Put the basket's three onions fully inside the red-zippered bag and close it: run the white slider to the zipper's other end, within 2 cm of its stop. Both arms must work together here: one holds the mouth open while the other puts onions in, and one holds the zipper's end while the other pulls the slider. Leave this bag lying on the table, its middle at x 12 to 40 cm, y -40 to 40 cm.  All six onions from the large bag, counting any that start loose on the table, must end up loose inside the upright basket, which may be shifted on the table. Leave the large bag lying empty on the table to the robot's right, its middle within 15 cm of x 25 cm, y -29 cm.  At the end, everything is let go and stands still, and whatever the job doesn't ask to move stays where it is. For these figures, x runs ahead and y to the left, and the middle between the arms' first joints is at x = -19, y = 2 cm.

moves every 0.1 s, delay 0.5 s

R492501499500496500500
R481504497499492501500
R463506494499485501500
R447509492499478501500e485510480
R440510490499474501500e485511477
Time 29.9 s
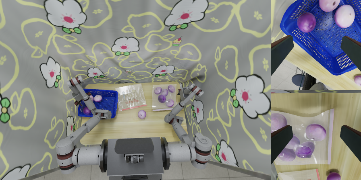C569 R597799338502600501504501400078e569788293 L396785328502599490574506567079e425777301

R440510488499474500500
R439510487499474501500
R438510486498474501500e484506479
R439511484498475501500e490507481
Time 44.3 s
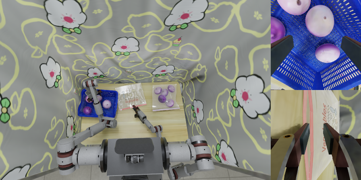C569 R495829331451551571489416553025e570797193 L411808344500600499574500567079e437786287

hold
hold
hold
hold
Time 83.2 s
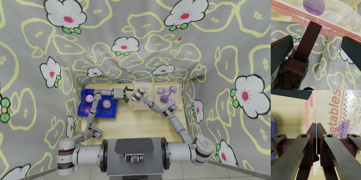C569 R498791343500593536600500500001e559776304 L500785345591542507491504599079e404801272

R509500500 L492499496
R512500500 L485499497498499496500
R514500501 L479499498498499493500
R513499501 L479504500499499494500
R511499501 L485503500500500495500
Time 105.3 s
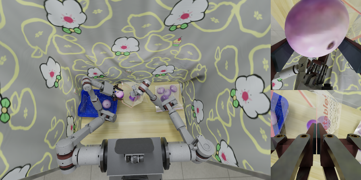C569 R497768344489594532593499537001e556762314 L477759335563578493501508600068e437774301

L518544506
L519543505
L515535504
L511528503
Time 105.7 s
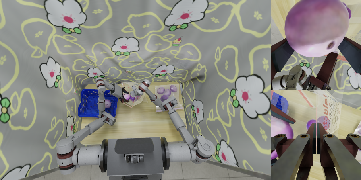C569 R497768344489594532593499537001e556762314 L489773334553584492493514599068e435778297

L505514501
L501504499e494501501
Le495500502
hold
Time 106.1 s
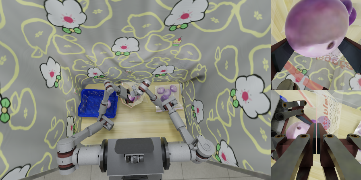C569 R497768344489594532593499537001e556762314 L495788336553584491493515599068e431785291

hold
hold
L500500500500500500514
L500500500500500500511
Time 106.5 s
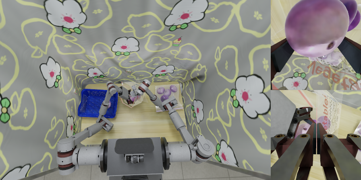C569 R497768344489594532593499537001e556762314 L497794337553584491493515599068e430788289

L500500500500500500509
hold
hold
hold
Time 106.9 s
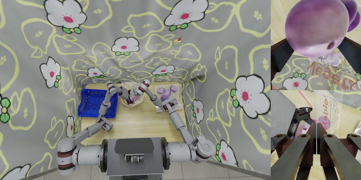C569 R497768344489594532593499537001e556762314 L497794337553585491493515599069e429788289

hold
hold
hold
hold
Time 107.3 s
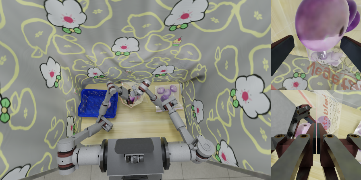C569 R497768344489594532593499537001e556762314 L497794337553585491493515599077e429788289

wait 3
L497493499
L494486498
L490478497500500500470
L488473496500500500470
L483463495501500500478
L480455494e509481517
L479453494503502499485
